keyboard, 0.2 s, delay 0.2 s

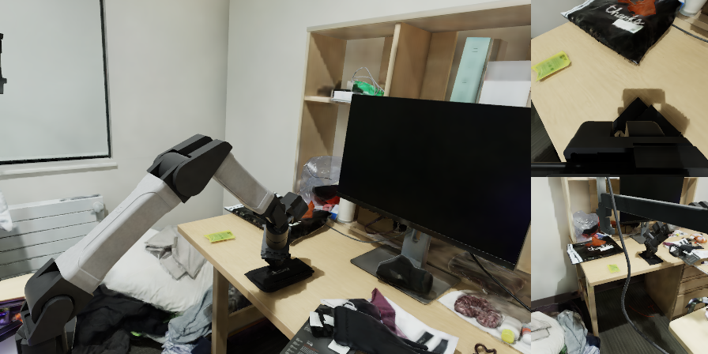R 58 488 807, 5 75 66, 100 2 -10, 0. Camera 509, 2 27 96, 100 -7 0

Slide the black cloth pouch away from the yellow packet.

> d3 r6
